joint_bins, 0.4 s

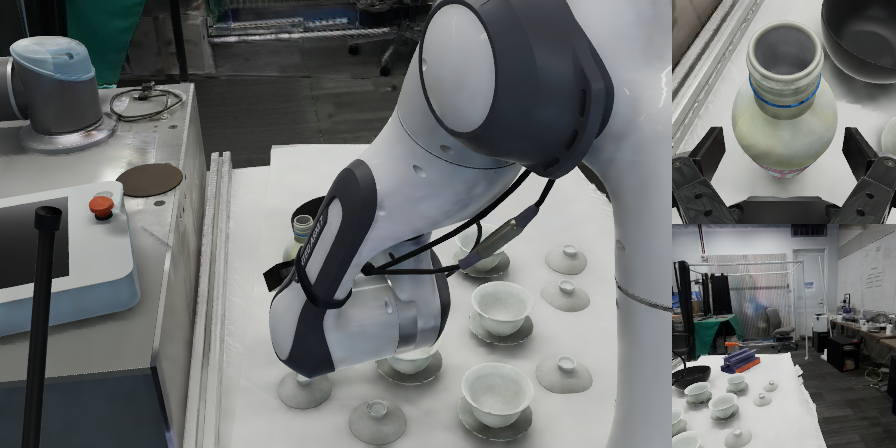R joints 23 20 6 -141 6 207 -7, 561 306 112, 62 34 -70, 48 -88 0, 85. Camera -253 203 732, 83 6 -55, 5 -100 -4

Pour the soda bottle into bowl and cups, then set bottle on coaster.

128 128 128 128 128 128 128 254
